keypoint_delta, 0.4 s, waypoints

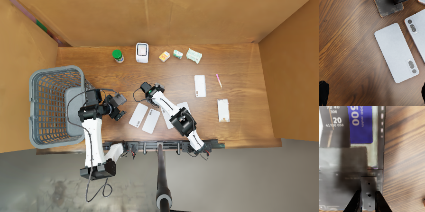R -40 997 182, -1 100 -1, 87 1 -49, 14. L -237 807 117, 33 91 26, 64 -2 -77, 95. Camera 1019, 0 99 15, 100 0 0

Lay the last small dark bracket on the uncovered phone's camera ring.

R500502500489500506513500493 L500500500503499497498500504
